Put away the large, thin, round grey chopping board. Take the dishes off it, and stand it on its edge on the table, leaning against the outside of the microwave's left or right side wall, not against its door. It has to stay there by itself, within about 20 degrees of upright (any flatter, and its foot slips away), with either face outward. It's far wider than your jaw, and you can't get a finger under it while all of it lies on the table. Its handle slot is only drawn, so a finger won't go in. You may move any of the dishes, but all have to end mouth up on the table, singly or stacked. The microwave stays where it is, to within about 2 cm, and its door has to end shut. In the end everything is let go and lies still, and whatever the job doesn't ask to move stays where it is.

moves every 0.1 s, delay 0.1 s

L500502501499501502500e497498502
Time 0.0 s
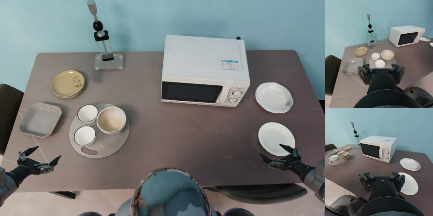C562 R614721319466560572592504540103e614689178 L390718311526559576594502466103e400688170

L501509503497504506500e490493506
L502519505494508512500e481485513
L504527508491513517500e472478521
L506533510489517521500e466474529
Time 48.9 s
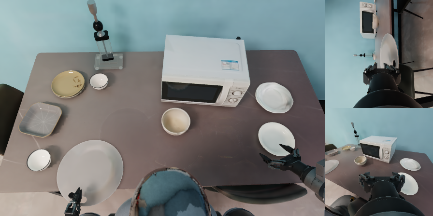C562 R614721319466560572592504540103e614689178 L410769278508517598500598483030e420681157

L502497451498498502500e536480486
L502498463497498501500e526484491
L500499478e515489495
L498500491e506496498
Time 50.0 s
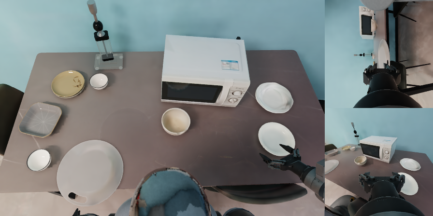C562 R614721319466560572592504540103e614689178 L412767259505520598499598480030e435673151

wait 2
L500505501502500500500
L500511501505500500500
L501522502508499499500e486535508
L500529503510499499500e483546513
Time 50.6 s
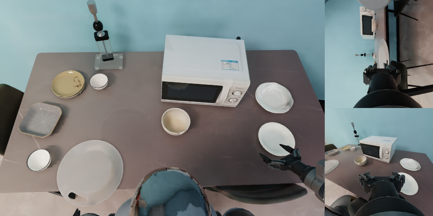C562 R614721319466560572592504540103e614689178 L412770259505515599499599485030e435679152

L501529503510500498500
L500527502508499499500
L500520505505499499500
L501513508503499499500
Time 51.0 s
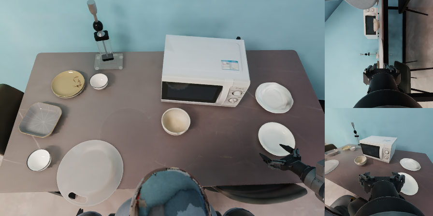C562 R614721319466560572592504540103e614689178 L412779261504502600500600498030e431695156

L502506514e492511507
L503503518e491507506
L504500523501501500496
L504499525
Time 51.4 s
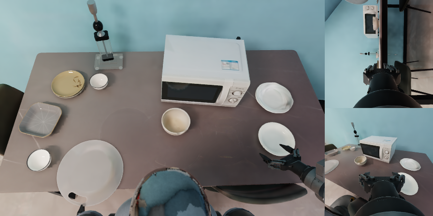C562 R614721319466560572592504540103e614689178 L412782266503501600500600499030e429700159

L504498525501500500494
L504498524
L503498516
L502498511e492502504
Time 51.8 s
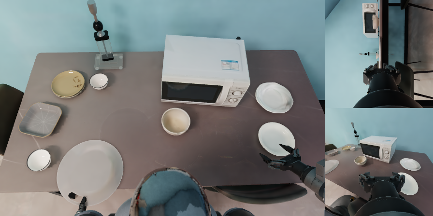C562 R614721319466560572592504540103e614689178 L412782275504500600500600500024e428703160

L502499510e491501504
L503499508500501500476
L502499504500501500476
L501500502500500500485
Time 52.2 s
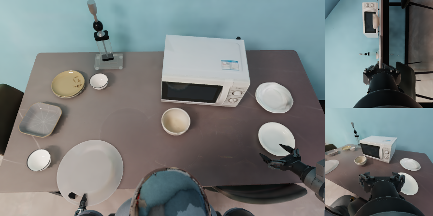C562 R614721319466560572592504540103e614689178 L412782278504500600500600500010e426703161

hold
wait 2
L501493501
L501485500
L501482499
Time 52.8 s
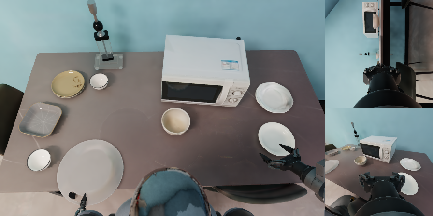C562 R614721319466560572592504540103e614689178 L413781278504501600501600499004e426702161

L499481501
L498486503
L498492502
L499495501
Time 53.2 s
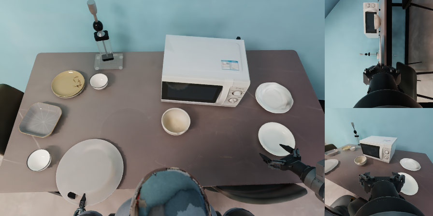C562 R614721319466560572592504540103e614689178 L413777278504501600501600499004e426698159

L499495501
L499495501
L499495501
L499496501
L499498501
hold
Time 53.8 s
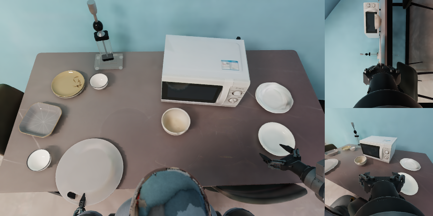C562 R614721319466560572592504540103e614689178 L413776278504501600500600499004e426698159

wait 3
L504498507
L508496514500500499498
L514493524500501497498
L518491529500501496498
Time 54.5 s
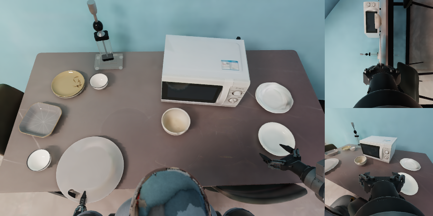C562 R614721319466560572592504540103e614689178 L414775281503501600501600499004e426699159

L516492523501501497498
L516490524501501495498
L517491528499500493498
L521486532500501492498
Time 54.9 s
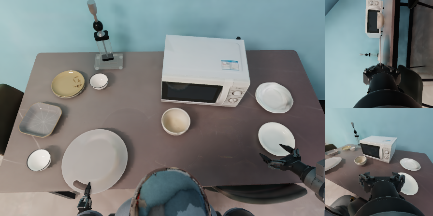C562 R614721319466560572592504540103e614689178 L419772292504501600507600499004e426701160

L516489522501501495498e495506505
L515489521501501494498e494507506
L517490526499501492498
L521484532500502491498
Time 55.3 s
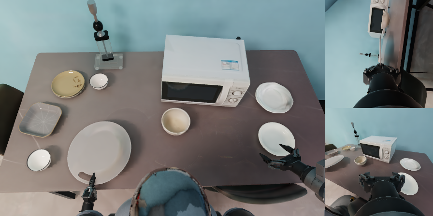C562 R614721319466560572592504540103e614689178 L423769302503500600516599499004e425704162

L516487522501502494498
L516488521501502493498
L518489526499501491498
L522483532500502489498
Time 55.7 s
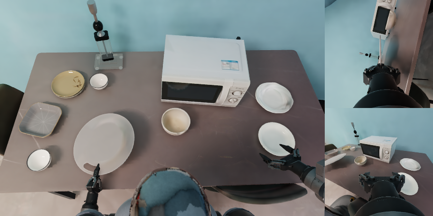C562 R614721319466560572592504540103e614689178 L428764312504500600526597499004e425709165

L515486522501501493498
L515487521501501493498
L518488525499501490498
L521483531500502489498
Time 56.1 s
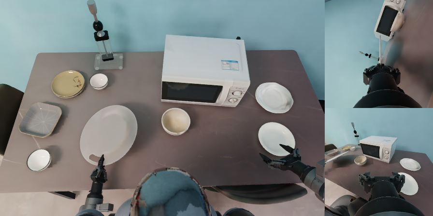C562 R614721319466560572592504540103e614689178 L433760322505500600537593498004e426714168

L515487522501502493498
L515488521501501492498
L518489526499501490498
L523484531500502489498e499522521
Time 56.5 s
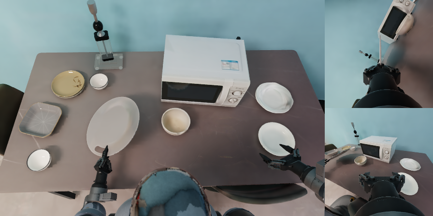C562 R614721319466560572592504540103e614689178 L438756332505499600549587498004e426721173

L516486521501502492498e496515516
L517489521501502492498
L519490526500502490498
L522486531500502489498
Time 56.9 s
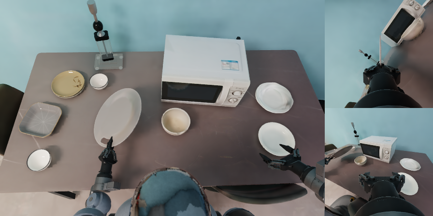C562 R614721319466560572592504540103e614689178 L443751342506498600560580498004e426728179

L516490521500501493498
L517489521501501493498e498515521
L520490526500502491498e498518527
L523488531500503490498
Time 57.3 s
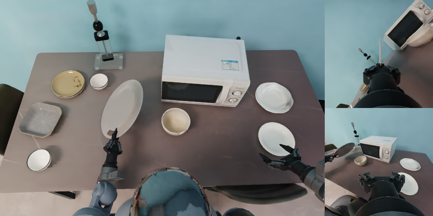C562 R614721319466560572592504540103e614689178 L448747352506497600570572498004e428736188

L517492521500502493498
L517493521500501493498
L520494527500501491498e502516530
L524491532501502490498e500517537
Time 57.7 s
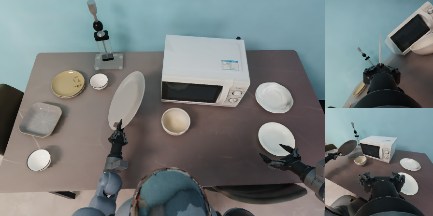C562 R614721319466560572592504540103e614689178 L454744362506497600578563497004e431742197

L517493521501502494498
L517495521500502494498
L522496526499502492498
L525493531500502491498e505512538
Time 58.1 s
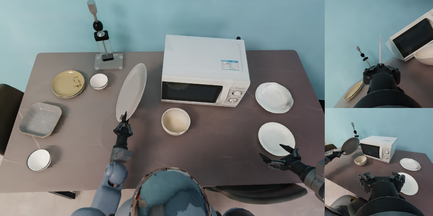C562 R614721319466560572592504540103e614689178 L459742372506496600584554497004e432747209

L518495521500502494498e493506529
L518496522500502496498
L521497527500501494498
L526495531501502492498
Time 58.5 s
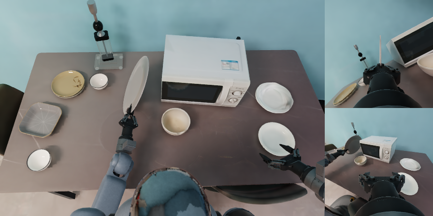C562 R614721319466560572592504540103e614689178 L465740383507496600589545496004e433751220

L519497521500502495498e495502529
L519498521500502495498e491501531
L522497526501502495498
L527497531501502494498
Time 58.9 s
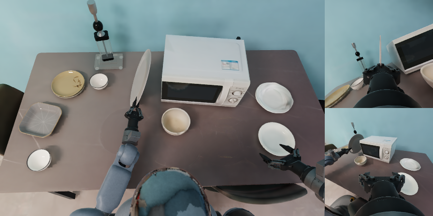C562 R614721319466560572592504540103e614689178 L471740393507495600593537496004e434753233

L519498521501501496498e501500528
L518498521500501497498e496497530
L522499526500502497498
L527498531501502495498
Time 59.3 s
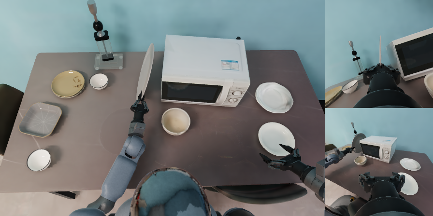C562 R614721319466560572592504540103e614689178 L477740403506495600595530495004e436753244

L520499520501502497498e501496528
L518501518501501498498e495494528
L519501520
L522499520501502499498
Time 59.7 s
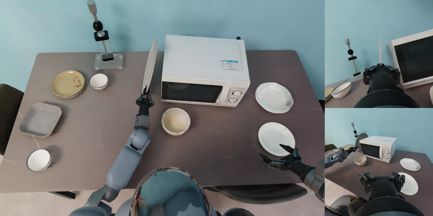C562 R614721319466560572592504540103e614689178 L483740412506494600597526496004e438752255

L520502514
L517503510501501499498e495493520
L516503506e490493519
L514501503
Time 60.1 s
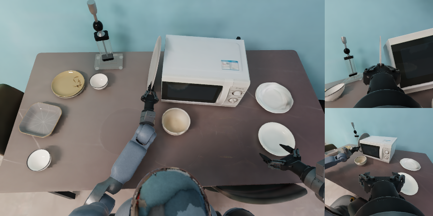C562 R614721319466560572592504540103e614689178 L489742418506494600597523495004e440750263

L511501501
L511501499
L511502499e490495510
L510503499e487493512
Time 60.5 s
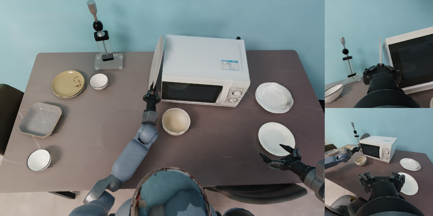C562 R614721319466560572592504540103e614689178 L491743419506493600597524496004e439749266

L510503499
L510504499
L510505499
L509505498e495497506
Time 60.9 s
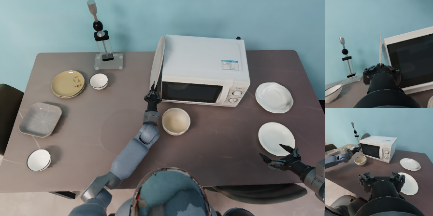C562 R614721319466560572592504540103e614689178 L492743419506493600597524496004e437747268

L507504498e493497505
L506504499
L506504499
L506504499
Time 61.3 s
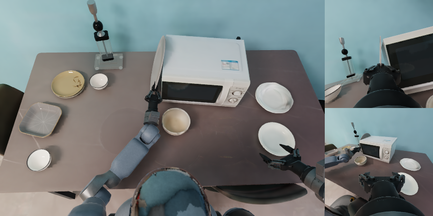C562 R614721319466560572592504540103e614689178 L493743419506492600597524496004e436747270

L505504499
L504503499
L503503499
L502503499
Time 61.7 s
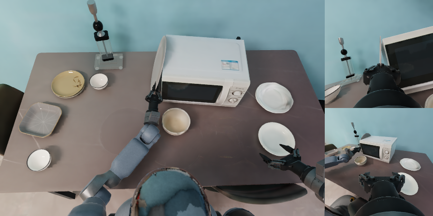C562 R614721319466560572592504540103e614689178 L494743419507492599597524495004e436747270

L501502499
L501502499
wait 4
L500501500499500500517
L500501500499500500517
L499498500501500500513
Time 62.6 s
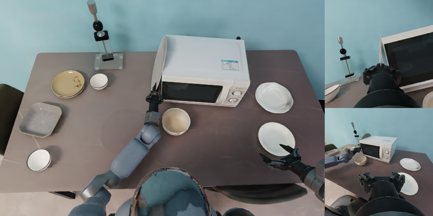C562 R614721319466560572592504540103e614689178 L495745418508494600597524494010e436747270

L497494502
L497495502
L497497502
L498497501
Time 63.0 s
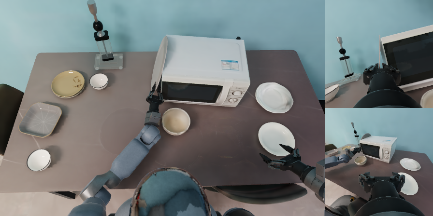C562 R614721319466560572592504540103e614689178 L495745418508493599597524494019e435747269

L497498494
L497499488
L497502476
L497503467e481503480
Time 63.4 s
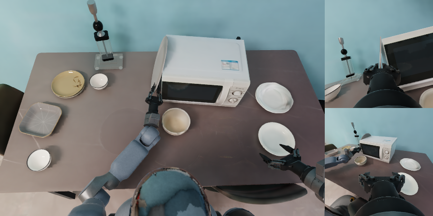C562 R614721319466560572592504540103e614689178 L494744415507493599597524495019e434747267

L499501465499501500508e480502480
L502497470499501500508
L502495478500501499506
L503496482500501499508
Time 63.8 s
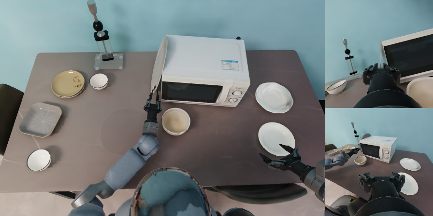C562 R614721319466560572592504540103e614689178 L493744404507493600597524494025e428748260

L501496485500500500507
L503495487500500500505
L503497489
L502498491e492498499
